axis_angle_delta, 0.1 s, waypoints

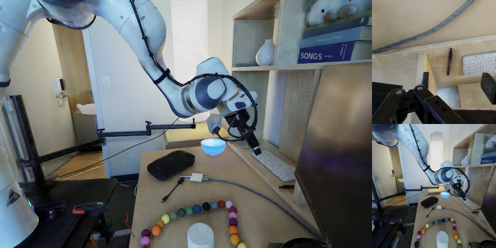R 723 187 186, 49 -4 -87, 10 100 1, 70. Camera 452 -386 456, 5 96 -28, 100 -6 -3

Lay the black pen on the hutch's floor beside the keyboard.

position: -0.4 0.5 0.7; rotation: -0.26 -0.10 0.96 1.5; gripper: 7.0
